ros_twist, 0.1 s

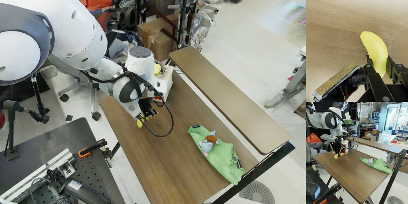R 550 195 58, 0 0 -100, -24 97 0, 26. Camera 336 -286 807, 30 55 -78, 88 -47 0

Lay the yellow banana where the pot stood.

twist: {linear: {x: 0.019, y: 0.264, z: -0.007}, angular: {x: 0.00, y: 0.05, z: 0.54}}
gripper: {position: 0.000}
